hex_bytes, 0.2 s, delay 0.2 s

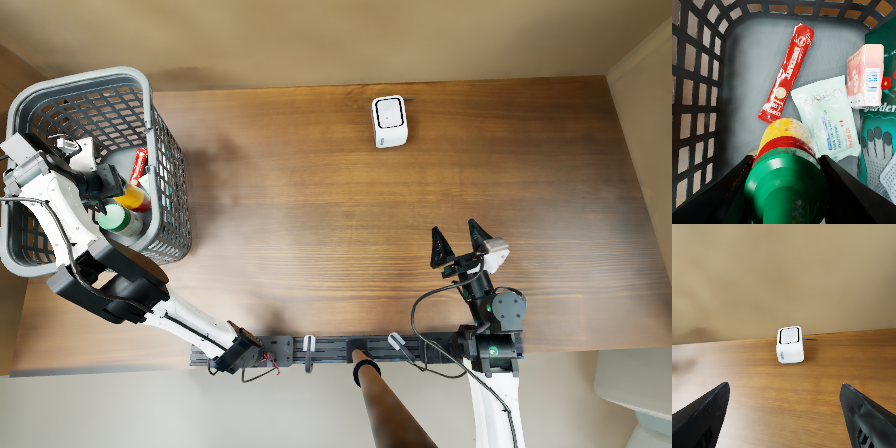R 242 708 204, -25 0 97, 95 18 25, 86. L -540 751 325, -11 92 38, 96 0 29, 43. Camera 905, -1 96 29, 100 2 0

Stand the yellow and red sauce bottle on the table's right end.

8008008008008008002B881E7EB7EA802807801FFF
